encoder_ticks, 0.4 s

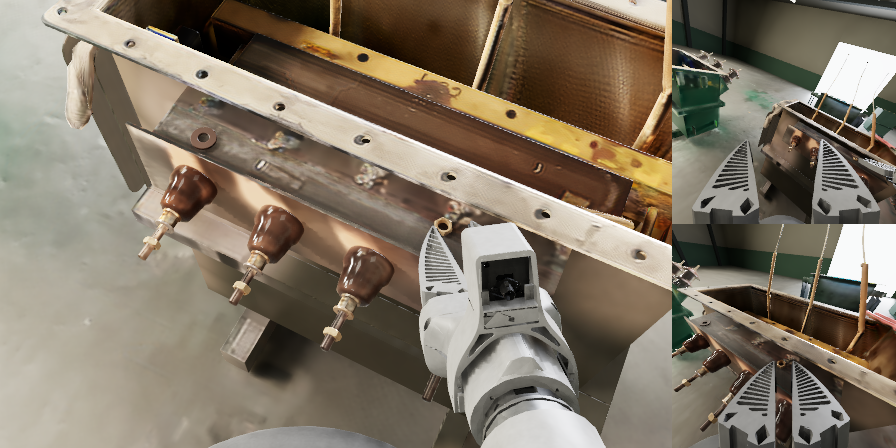R joints -84 -2 -15 -135 -8 -66 0, 551 -121 849, 81 11 -58, 20 -98 9, 27. L joints 141 -18 -9 -168 -17 32 -11, 353 263 976, 93 0 -37, 13 -94 32, 119. Camera 246 -39 1433, 47 5 -88, 10 -100 0
1093,2025,1882,512,1954,1293,2054,27,3654,1843,1948,139,1859,2412,1922,119

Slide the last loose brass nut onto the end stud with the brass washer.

1131,2087,1910,532,1968,1237,2051,27,3654,1843,1948,139,1859,2412,1922,119
